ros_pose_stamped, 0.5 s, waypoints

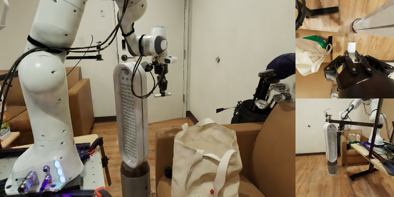R 505 372 202, 5 3 -100, 13 99 4, 30. Camera 118 -634 507, 27 92 -29, 95 -30 -3
pose: {position: {x: 0.5054, y: 0.3721, z: 0.2017}, orientation: {x: 0.066, y: 0.997, z: 0.017, w: 0.022}}
gripper: {position: 0.0299}

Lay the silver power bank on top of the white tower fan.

pose: {position: {x: 0.4640, y: 0.4415, z: 0.3486}, orientation: {x: -0.270, y: 0.963, z: 0.009, w: 0.001}}
gripper: {position: 0.0001}
